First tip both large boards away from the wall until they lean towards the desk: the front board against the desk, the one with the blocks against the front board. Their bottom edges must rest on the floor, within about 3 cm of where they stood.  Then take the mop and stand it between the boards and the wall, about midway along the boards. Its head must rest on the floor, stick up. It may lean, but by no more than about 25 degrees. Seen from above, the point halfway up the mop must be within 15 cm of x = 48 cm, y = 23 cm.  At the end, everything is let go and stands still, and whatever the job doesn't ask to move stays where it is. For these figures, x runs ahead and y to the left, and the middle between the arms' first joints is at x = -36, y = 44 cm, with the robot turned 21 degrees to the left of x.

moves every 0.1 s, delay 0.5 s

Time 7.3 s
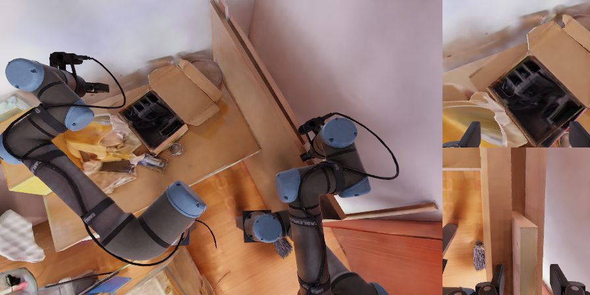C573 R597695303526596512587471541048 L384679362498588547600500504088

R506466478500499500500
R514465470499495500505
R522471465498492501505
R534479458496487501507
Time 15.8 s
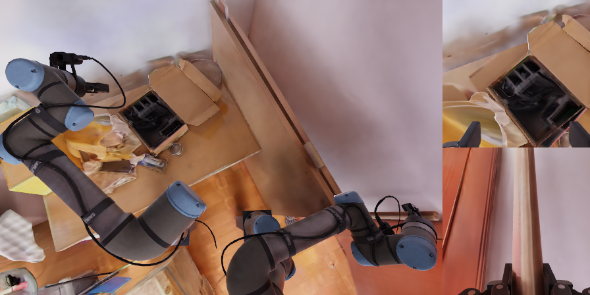C573 R685691246572563530462500592031 L384679362498588547600500504088

R497476499502503496490
R497482499501503497490
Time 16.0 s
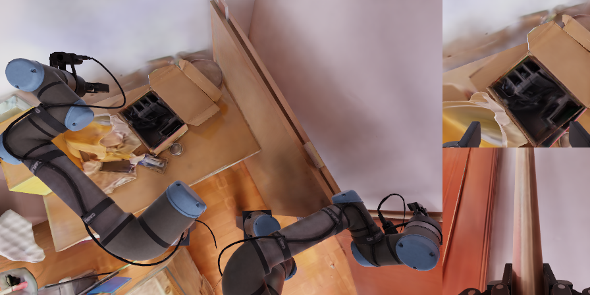C573 R684683246575559528465500594031 L384679362498588547600500504088

R499485499501502498490
R499492500
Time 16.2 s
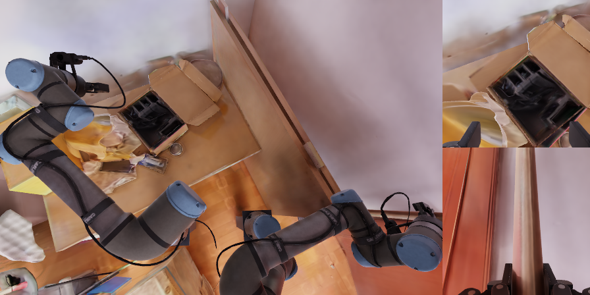C573 R683678245578556526468500595031 L384679362498588547600500504088

R500495500
R500498500
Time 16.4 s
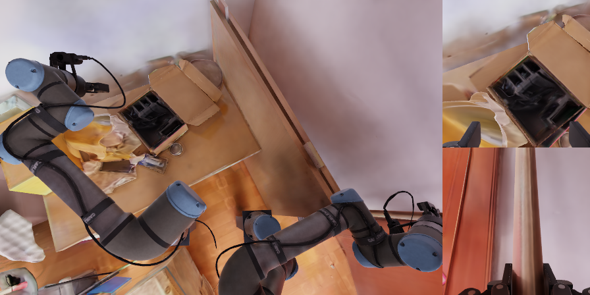C573 R682674245580555526470499595031 L384679362498588547600500504088

R500498500
R500498500
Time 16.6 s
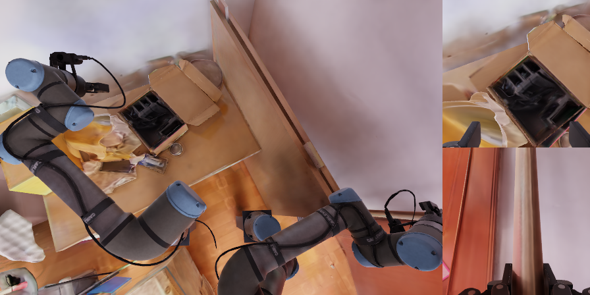C573 R682671245581554525471500596031 L384679362498588547600500504088

R500498500
R500498500
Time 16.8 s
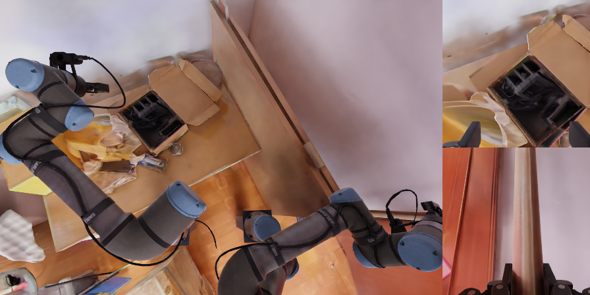C573 R682671245581553525471499596031 L384679362498588547600500504088

hold
hold
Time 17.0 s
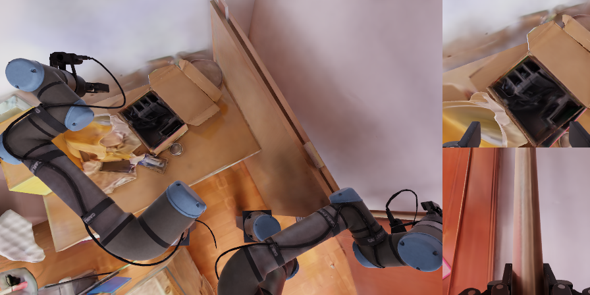C573 R682671245581553525471499596031 L384679362498588547600500504088

hold
hold
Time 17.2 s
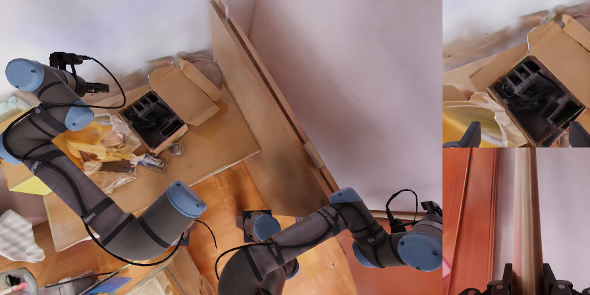C573 R682670245581553525471499596031 L384679362498588547600500504088

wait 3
R501500506
R501500512500499500490
R502500523
R502501529500498500490
R501501540500497500490
R500501546499496500490
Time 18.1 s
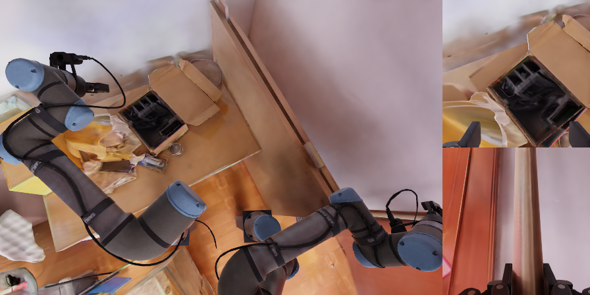C573 R682670245581553525471499596031 L384679362498588547600500504088

R496501557499496500490
R493502561499495500490
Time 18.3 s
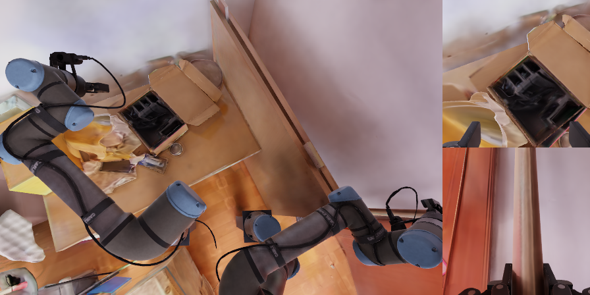C573 R682670248581553526471499596031 L384679362498588547600500504088

R485502566500494500490
R481501566500493500490
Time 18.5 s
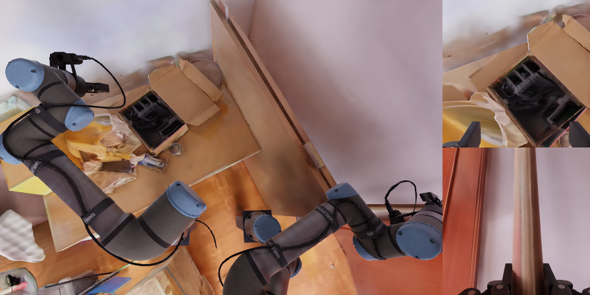C573 R682670255581553527469499595031 L384679362498588547600500504088

R474501568500493501490
R473501567500493501490
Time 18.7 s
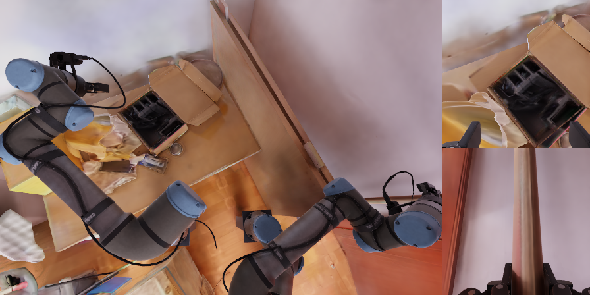C573 R682670262580553528467499594031 L384679362498588547600500504088

R470502569500494501490
R471502569500495500490
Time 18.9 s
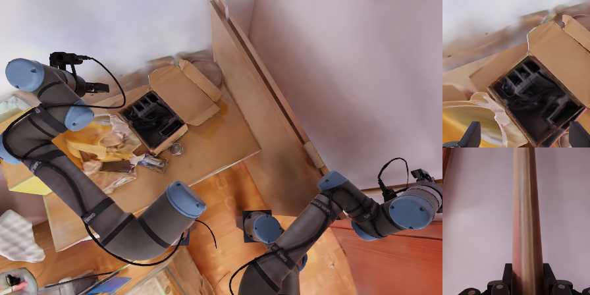C573 R681670273579553531464499593031 L384679362498588547600500504088

R469502570499496500490
R469502570
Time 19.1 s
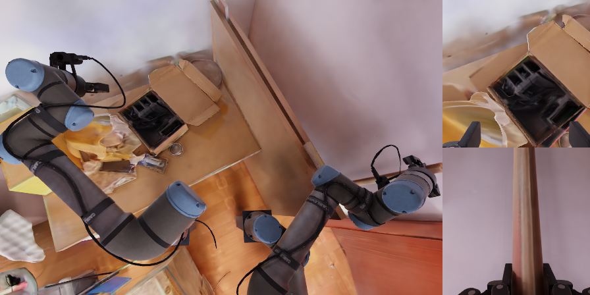C573 R677670285578552534460499592031 L384679362498588547600500504088

R467503571
R467504572
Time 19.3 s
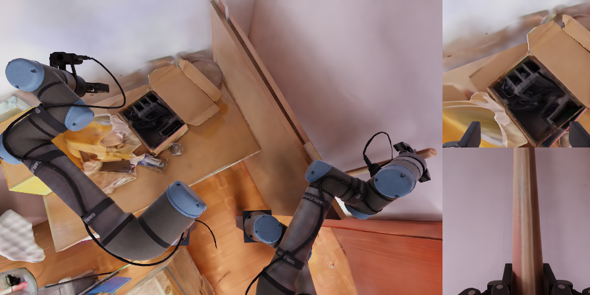C573 R672670297576553538456499590031 L384679362498588547600500504088

R467504573
R467504573
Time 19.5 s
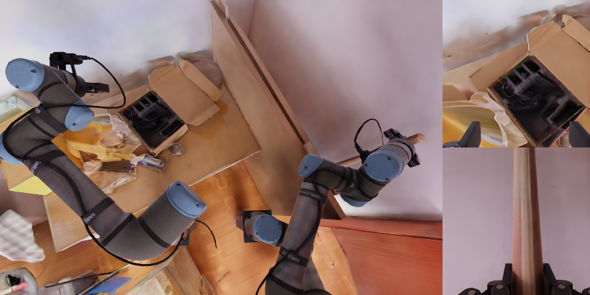C573 R667670310575553540454499589031 L384679362498588547600500504088

R467503572
R467503572
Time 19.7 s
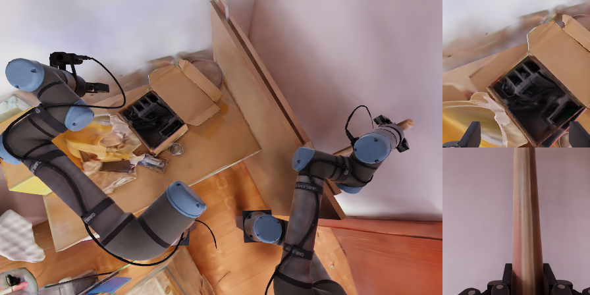C573 R661670323574553541452499588031 L384679362498588547600500504088

R467503572
R467504572
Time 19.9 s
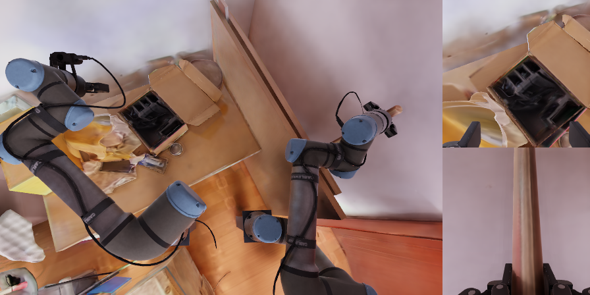C573 R654670339574553541452499588031 L384679362498588547600500504088

R467505571
R468505571
